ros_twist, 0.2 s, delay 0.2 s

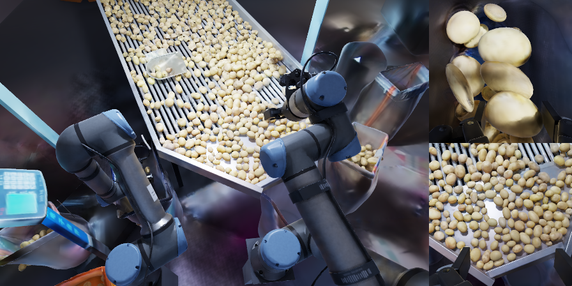R 374 -302 422, 47 1 -88, 3 -100 1, 87. L 461 329 -227, 0 1 -100, 30 -95 -1, 59. Camera -132 -37 1064, 55 -4 -83, -9 -100 -1

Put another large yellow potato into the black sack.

right_twist: {linear: {x: 0.000, y: 0.000, z: 0.000}, angular: {x: 0.00, y: 0.00, z: 0.00}}
right_gripper: {position: 0.088}
left_twist: {linear: {x: 0.001, y: 0.005, z: 0.000}, angular: {x: 0.02, y: 0.00, z: 0.00}}
left_gripper: {position: 0.077}
